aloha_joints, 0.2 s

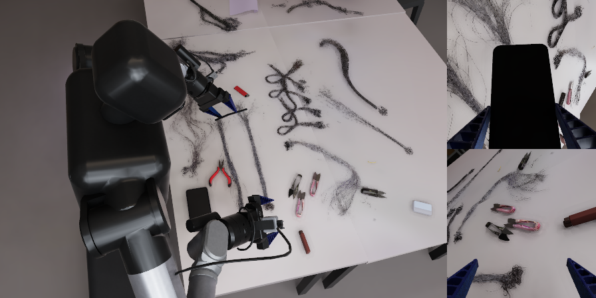R joints -16 -56 62 -125 33 51 30, 369 -138 107, 85 23 -47, -5 -86 -51, 98. L joints 13 21 21 -124 52 72 35, 339 297 116, 62 -26 -74, 66 -32 67, 72. Camera 97 -516 1165, 15 53 -84, 96 -27 0
[0.229, 0.365, 0.373, -2.167, 0.910, 1.258, 0.604, 0.69, -0.273, -0.985, 1.082, -2.187, 0.584, 0.885, 0.523, 0.94]

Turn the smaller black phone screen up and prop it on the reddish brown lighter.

[0.240, 0.374, 0.354, -2.119, 1.072, 1.214, 0.628, 0.57, -0.262, -0.997, 1.016, -2.243, 0.444, 0.815, 0.546, 0.96]
